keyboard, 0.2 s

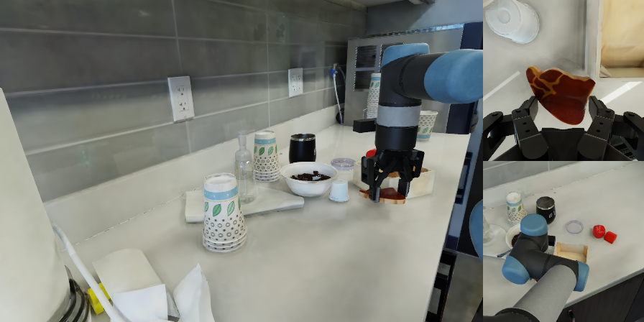R 308 279 551, 0 100 -1, 97 1 24, 63. Camera 328, -2 31 95, 100 7 0

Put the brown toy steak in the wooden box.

> r8 x40
